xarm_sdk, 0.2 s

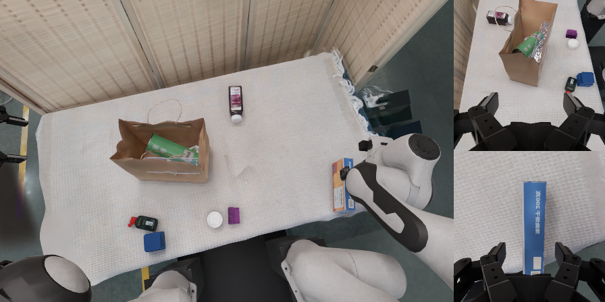R 237 -458 147, -1 0 -100, -31 -95 0, 65. L 463 444 441, 0 -57 -82, -100 0 0, 85. Camera 153 12 1008, 30 -7 -95, -21 -98 0
right.set_servo_cartesian([236.7, -457.9, 146.8, 180.0, 0.8, -18.3])
right.set_gripper_position(647)
left.set_servo_cartesian([462.5, 444.2, 441.4, 179.8, -34.9, -89.8])
left.set_gripper_position(850)

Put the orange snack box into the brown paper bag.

right.set_servo_cartesian([228.1, -461.2, 111.8, 179.8, 0.2, -18.6])
right.set_gripper_position(646)
left.set_servo_cartesian([462.4, 444.0, 441.5, 179.8, -35.0, -89.9])
